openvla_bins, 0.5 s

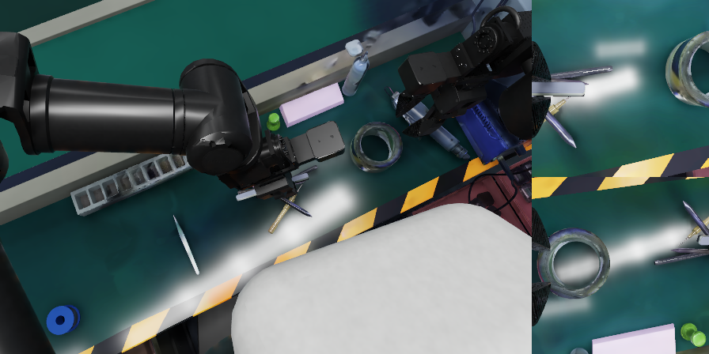R 261 -104 737, -24 30 93, -29 -93 22, 29. L 46 8 774, 29 13 95, 30 93 -22, 12. Camera 846, 0 -23 -97

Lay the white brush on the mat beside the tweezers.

128 128 128 128 128 128 78 110 133 127 127 114 77 0
